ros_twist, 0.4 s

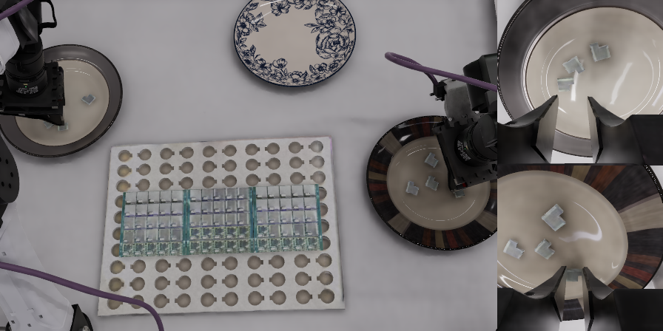R 292 -251 34, 20 7 -98, 30 -95 -1, 18. L 407 418 49, -6 33 -94, 99 16 0, 32. Camera -2 5 854, 36 9 -93, 4 -100 -8

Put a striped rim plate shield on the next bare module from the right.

right_twist: {linear: {x: 0.000, y: -0.002, z: -0.002}, angular: {x: 0.02, y: 0.01, z: 0.00}}
right_gripper: {position: 0.013}
left_twist: {linear: {x: 0.001, y: -0.001, z: 0.000}, angular: {x: 0.00, y: -0.01, z: -0.01}}
left_gripper: {position: 0.033}
